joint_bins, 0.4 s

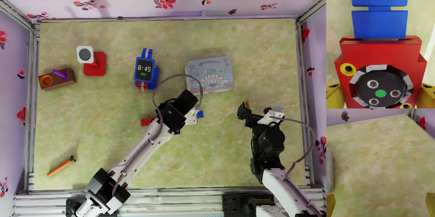R joints -1 89 21 43 11 8, 383 -346 85, 89 -21 -41, -24 -97 -4, 93. L joints -42 132 113 -67 0 41, 340 -8 49, 4 -3 -100, -99 -11 -3, 66. Camera 307 20 862, 9 0 -100, -2 -100 0

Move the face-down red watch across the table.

128 128 128 128 128 128 255 128 130 130 126 128 128 142
